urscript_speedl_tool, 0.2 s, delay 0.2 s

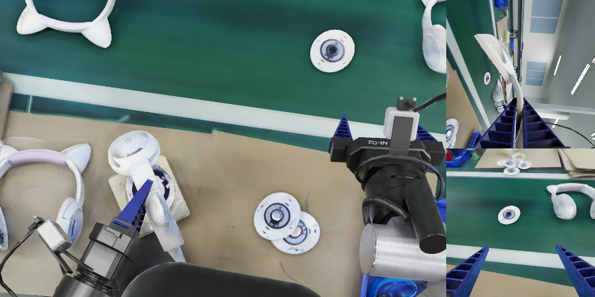R 246 1020 258, 1 58 81, 100 3 -3, 103. L -109 938 139, 38 8 92, -3 -99 11, 10. Camera 1160, 0 98 20, 100 0 0

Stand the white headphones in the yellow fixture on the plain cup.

speedl(in_tool([0.000, 0.000, 0.000, 0.00, 0.00, 0.00]), a=5) # right
rq_move(0) # right
speedl(in_tool([0.005, -0.018, -0.019, 0.00, 0.00, 0.00]), a=5) # left
rq_move(255) # left
